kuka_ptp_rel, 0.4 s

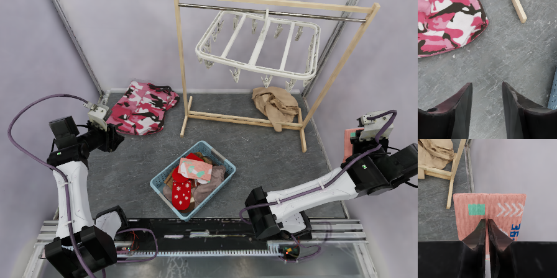R joints -78 47 70 -49 -61 -47, 178 -462 361, 95 -22 -22, -12 -91 39, 2. L joints 24 53 52 -35 43 27, 278 312 237, 81 -39 -43, -43 -90 1, 32. Camera -193 1 891, 57 -2 -82, -1 -100 2

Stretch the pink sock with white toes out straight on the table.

R: PTP_REL {A1 0.08, A2 0.10, A3 0.22, A4 -0.42, A5 0.19, A6 -0.12}
R: GRIP(0.0)
L: GRIP(31.4)
